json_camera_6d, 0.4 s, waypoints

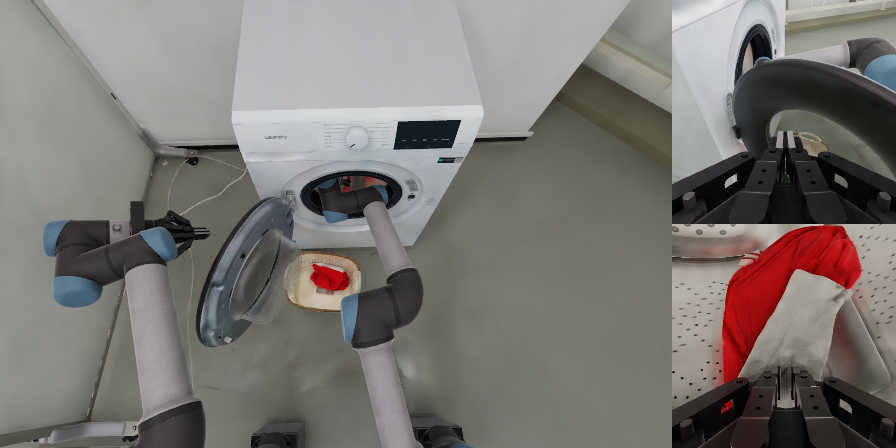R 6 -178 1377, 15 -8 99, 95 28 -13, 8. L -344 24 860, 83 -2 56, 28 87 -39, 1. Camera 1468, 0 -41 -91
{"right": {"position": [0.006, -0.178, 1.377], "rotation": [0.268, -0.956, -0.118, 0.951, 0.282, -0.126], "gripper": 0.008}, "left": {"position": [-0.344, 0.024, 0.860], "rotation": [0.479, -0.486, -0.731, 0.284, 0.874, -0.395], "gripper": 0.001}}

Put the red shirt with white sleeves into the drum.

{"right": {"position": [0.006, -0.178, 1.383], "rotation": [0.293, -0.952, -0.091, 0.943, 0.303, -0.137], "gripper": 0.000}, "left": {"position": [-0.344, 0.024, 0.860], "rotation": [0.479, -0.486, -0.731, 0.284, 0.874, -0.395], "gripper": 0.000}}
